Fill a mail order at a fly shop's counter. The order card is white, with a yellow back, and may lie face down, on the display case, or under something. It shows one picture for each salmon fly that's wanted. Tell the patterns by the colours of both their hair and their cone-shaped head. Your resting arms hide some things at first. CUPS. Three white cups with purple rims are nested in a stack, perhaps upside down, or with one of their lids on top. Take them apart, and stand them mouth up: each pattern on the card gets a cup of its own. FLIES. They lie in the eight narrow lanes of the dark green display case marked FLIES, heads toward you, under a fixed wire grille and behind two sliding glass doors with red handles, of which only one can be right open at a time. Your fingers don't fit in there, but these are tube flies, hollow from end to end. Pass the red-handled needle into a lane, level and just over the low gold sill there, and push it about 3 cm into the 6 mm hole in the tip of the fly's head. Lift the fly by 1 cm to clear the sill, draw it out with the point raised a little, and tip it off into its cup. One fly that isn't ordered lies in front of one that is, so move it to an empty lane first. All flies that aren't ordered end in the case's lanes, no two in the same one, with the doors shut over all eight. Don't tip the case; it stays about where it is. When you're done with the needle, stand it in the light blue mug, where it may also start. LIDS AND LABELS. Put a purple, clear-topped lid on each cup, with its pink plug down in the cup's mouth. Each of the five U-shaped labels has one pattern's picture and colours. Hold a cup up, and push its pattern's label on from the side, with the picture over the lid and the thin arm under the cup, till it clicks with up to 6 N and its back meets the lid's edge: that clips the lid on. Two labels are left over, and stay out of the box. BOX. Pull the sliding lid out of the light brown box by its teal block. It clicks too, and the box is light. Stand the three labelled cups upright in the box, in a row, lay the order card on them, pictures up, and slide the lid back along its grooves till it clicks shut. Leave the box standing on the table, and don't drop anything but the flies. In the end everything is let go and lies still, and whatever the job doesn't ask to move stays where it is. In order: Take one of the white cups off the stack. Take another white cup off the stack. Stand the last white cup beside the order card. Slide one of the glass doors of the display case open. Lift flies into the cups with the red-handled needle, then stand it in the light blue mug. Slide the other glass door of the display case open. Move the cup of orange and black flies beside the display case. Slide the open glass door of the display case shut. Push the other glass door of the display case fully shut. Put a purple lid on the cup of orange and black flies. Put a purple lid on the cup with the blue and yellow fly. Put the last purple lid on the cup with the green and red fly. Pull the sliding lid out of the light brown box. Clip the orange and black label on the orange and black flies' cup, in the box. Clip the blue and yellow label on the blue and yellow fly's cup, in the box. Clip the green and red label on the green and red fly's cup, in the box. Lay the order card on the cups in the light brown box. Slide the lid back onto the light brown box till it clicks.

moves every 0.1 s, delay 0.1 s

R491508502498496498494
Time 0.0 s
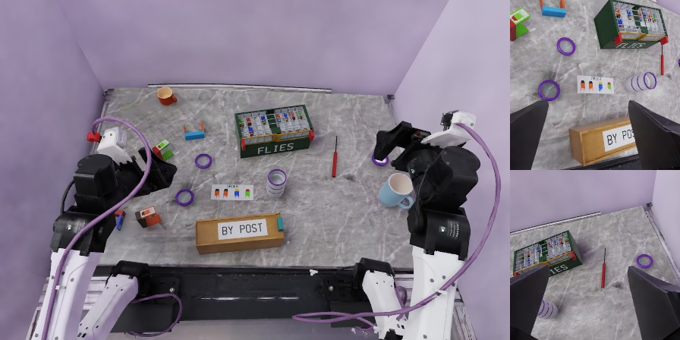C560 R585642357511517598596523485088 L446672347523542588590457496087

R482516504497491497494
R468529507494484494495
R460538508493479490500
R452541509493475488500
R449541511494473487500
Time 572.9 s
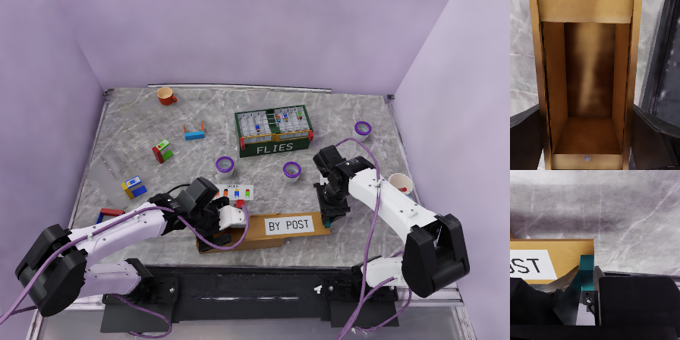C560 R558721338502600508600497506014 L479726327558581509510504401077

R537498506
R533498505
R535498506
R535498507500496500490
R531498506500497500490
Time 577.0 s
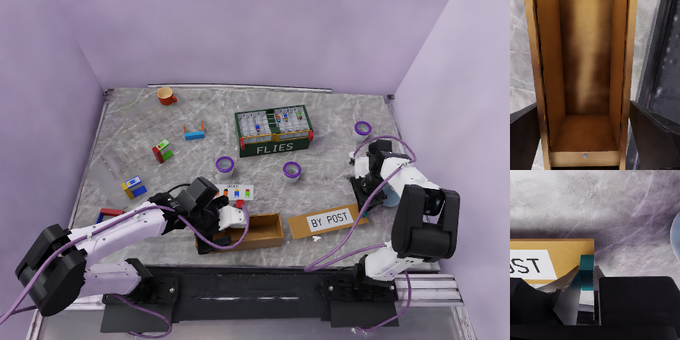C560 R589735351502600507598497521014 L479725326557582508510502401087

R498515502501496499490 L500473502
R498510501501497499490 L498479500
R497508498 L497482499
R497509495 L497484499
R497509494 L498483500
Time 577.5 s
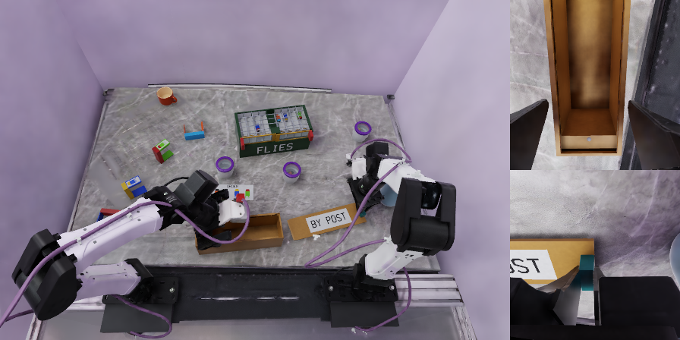C560 R589739353502600509597496524014 L479718327557582508510503401087

R497509494 L499483501
R497508494 L500483501
R496507494 L500486501
R496506493 L500489501
R496506493 L499491501
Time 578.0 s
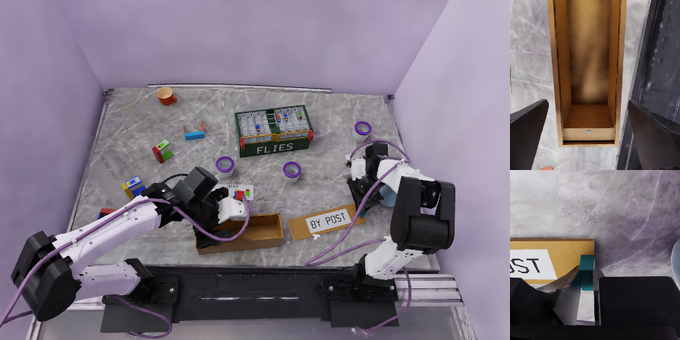C560 R589740353502600510597496524014 L479715327557582508510502401087

R496506493 L500492502
R497505493 L500491502
R498504494 L501491502
R499503496 L501492502
R499503496 L500495502
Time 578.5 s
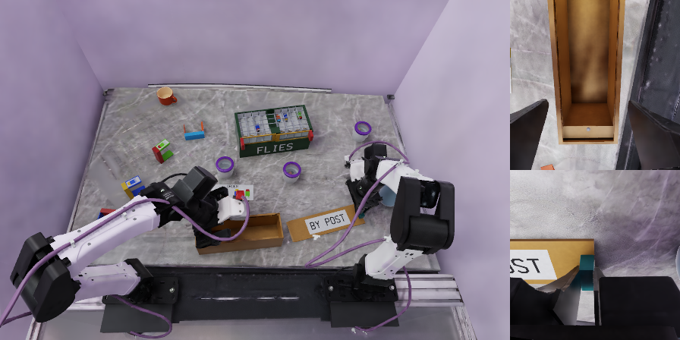C560 R589741353502600509597496525014 L479713327558581509510503401087

R499503496
R499503496
R499503496
R499503496499499499520
R499503496499499499520
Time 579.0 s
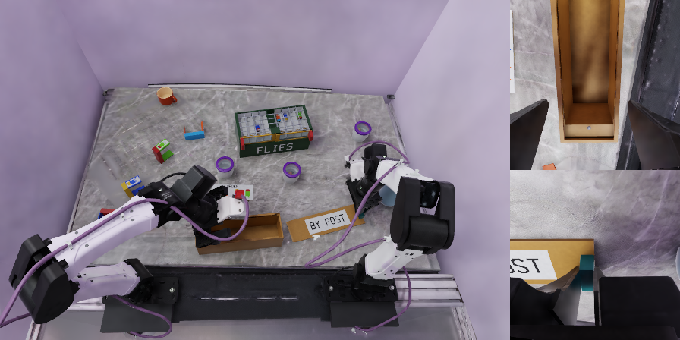C560 R589741353502600509597496525014 L479713327558581509510503401087

R499503496499499499518
R501501498
R500501498
R500501498
R500501498
R500501498
R500501498
R500501498
R500501498
R500501498
R500501498
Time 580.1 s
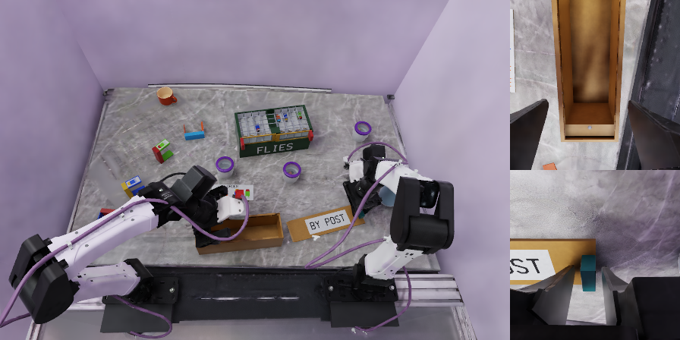C560 R588741352502600509597495526032 L479713327557581509511504401087

R500501498
R500501498
R500491498 L491499505495487502462
R500481498 L482498511489474504462
R500468498 L472496514483460506471
R501457500 L465495516480451507500
R502461505 L462496511478447507500
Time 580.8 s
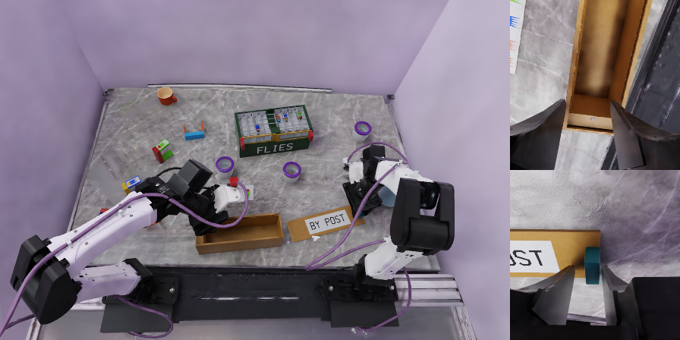C560 R588738350502600505596497526032 L474711331551584517539495408049

R502471506503501499500 L461496507477445506500
R501483502 L461496505477444506500
R501488501 L462495504477443505500
R502489504 L462494502478443504500
R502489506 L463493501479442504500
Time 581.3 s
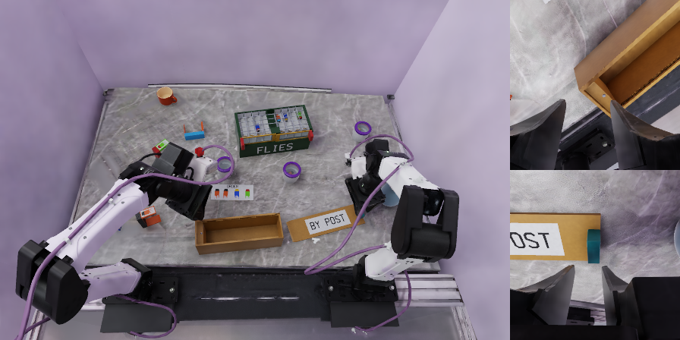C560 R588733350502600506596497526032 L462707336532591524588481456049

R502489507503501499500 L463495500480442504500
R502491506503501499500 L463496499481441504500
R502494503 L463501499482441504500
R501498501 L462503498483441504500
L462507498485441504500
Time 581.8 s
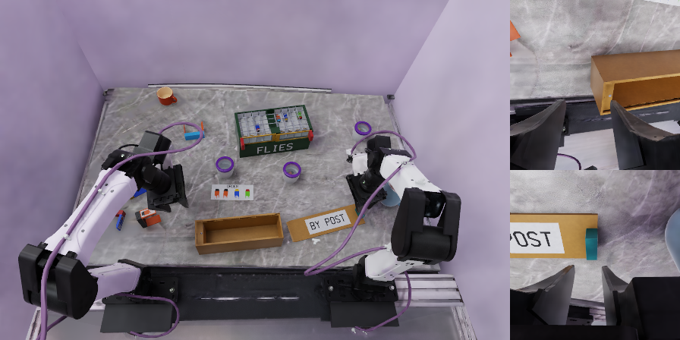C560 R588730352502600508596495526032 L451705339515596523596480520049

L461509498486440504500
L461511498487440505500
L460513496487440505500
L458515494487440505500
L457516491488440506500
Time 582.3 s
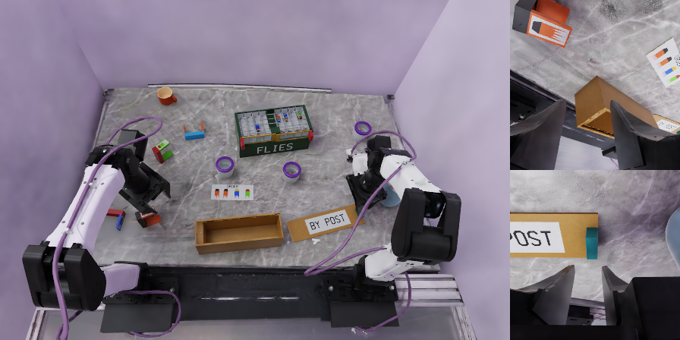C560 R588730351502600508596495526032 L437706342498599514553490584049

L455517487488439507500
L456518483488440507500
L455519478487441507500
L456520475487442508500
L469517476489458506500
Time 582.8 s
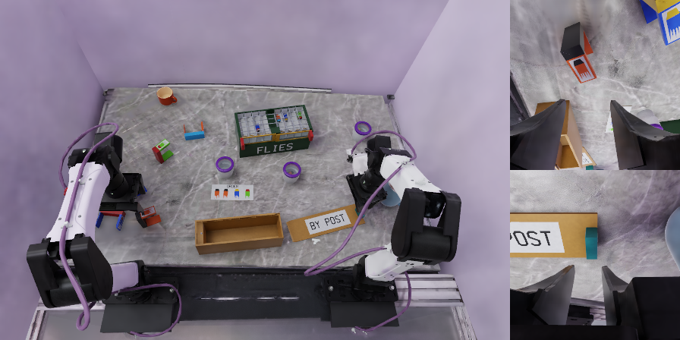C560 R588730351503600508597495526032 L423709344488599503491496599049

L482514478490475505500
L493511481492488503500
L497509482492494502500
L498509482492497502500
L498509481492498502500
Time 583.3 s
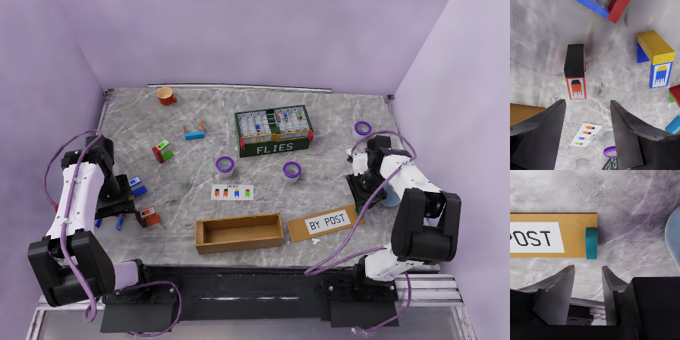C560 R588730351503600508597495526032 L418711343485599497463498593049

L498508483492499501500
L499505488495500501500
L499502494
L499501498
hold
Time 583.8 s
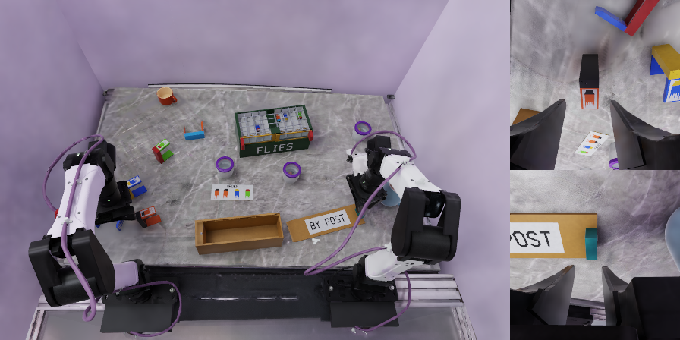C560 R588730352503600508597495526032 L417713339484598490462504593049

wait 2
L502510502
L503518502501500499500
L504519503
L503519507
L502516511504499500500
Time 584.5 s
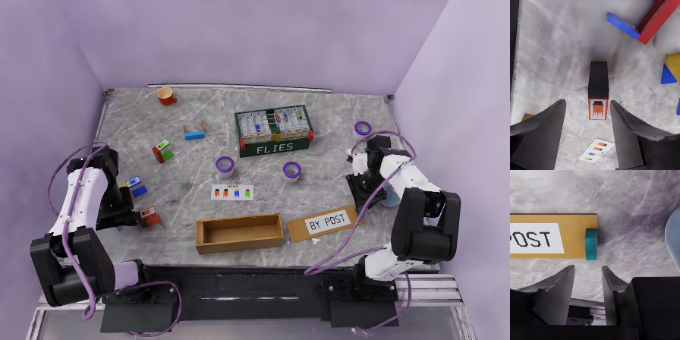C560 R588730352503600508597495526032 L418718337484598487462506592049

L502517510503499500500
L502513509503499500500
L501510509503499500500
L502509508503500500500
L502510507
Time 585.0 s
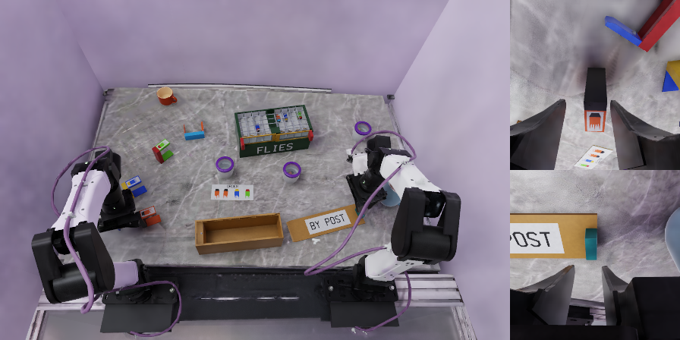C560 R588730352503600508597495526032 L417722337484598487461506592049

L502511507
L502511507
L502509507
L502506507
L502503507
